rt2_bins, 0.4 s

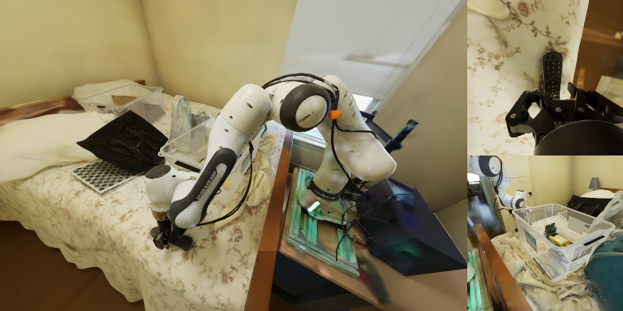R 517 441 33, -5 16 -99, -16 97 17, 67. Camera 223 556 679, 31 -72 -63, -89 -44 7

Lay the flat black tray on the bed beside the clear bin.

0 129 124 206 111 149 75 61
